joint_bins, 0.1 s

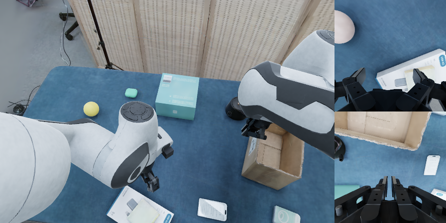R joints 5 -3 -1 -134 12 130 42, 490 -180 226, -2 15 -99, -100 0 2, 8. L joints -18 -1 -4 -156 -1 146 -22, 342 115 92, -13 4 -99, -68 -73 6, 85. Camera 155 -2 785, 54 10 -84, 17 -99 -1

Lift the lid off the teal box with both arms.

128 144 129 142 136 130 124 0 132 136 130 140 123 129 151 254
